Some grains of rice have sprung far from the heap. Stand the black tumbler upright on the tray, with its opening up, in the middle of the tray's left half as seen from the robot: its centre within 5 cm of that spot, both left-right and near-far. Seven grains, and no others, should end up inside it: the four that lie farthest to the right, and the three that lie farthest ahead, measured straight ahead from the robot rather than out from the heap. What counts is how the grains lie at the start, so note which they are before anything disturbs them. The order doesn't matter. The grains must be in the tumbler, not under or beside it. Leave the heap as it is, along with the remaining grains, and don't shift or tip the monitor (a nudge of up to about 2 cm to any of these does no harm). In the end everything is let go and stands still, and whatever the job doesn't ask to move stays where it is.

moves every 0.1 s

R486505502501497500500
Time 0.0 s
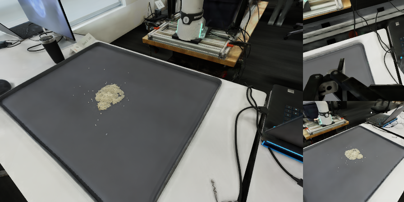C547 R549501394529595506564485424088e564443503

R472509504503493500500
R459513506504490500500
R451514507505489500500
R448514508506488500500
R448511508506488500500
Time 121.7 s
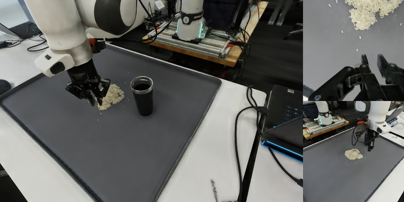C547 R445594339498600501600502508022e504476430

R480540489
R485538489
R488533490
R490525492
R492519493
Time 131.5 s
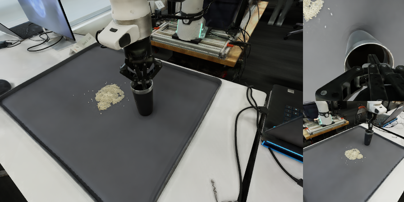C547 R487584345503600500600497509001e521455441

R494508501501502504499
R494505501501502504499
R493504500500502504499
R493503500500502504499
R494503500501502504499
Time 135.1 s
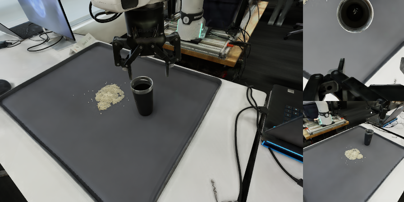C547 R493562328498600498600502508087e526455439

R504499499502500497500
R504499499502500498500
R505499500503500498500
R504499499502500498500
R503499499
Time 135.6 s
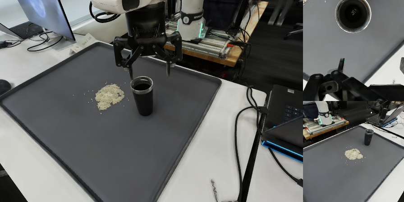C547 R494561328499600500600501508087e526455438

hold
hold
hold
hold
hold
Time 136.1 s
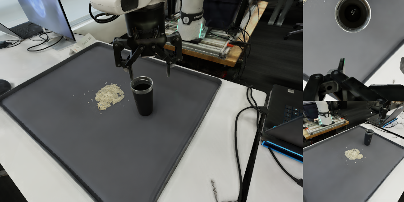C547 R494561328499600500600500508087e525456438

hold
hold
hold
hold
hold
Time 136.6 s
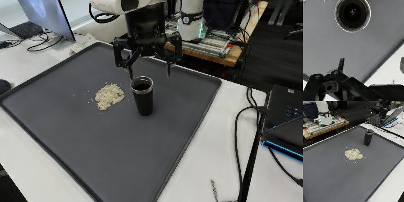C547 R494561328500600500600500508087e525456438

hold
hold
hold
hold
hold
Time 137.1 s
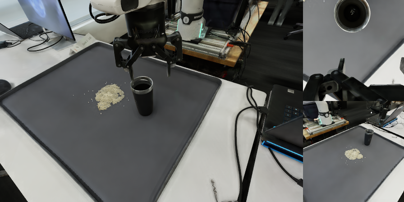C547 R494561328500600500600500508087e525456438

hold
hold
hold
hold
hold
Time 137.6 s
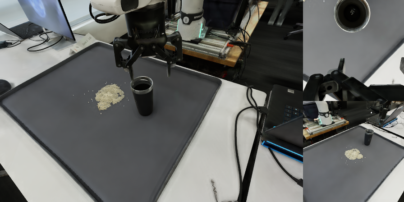C547 R494561328500600500600500508087e525456438

done
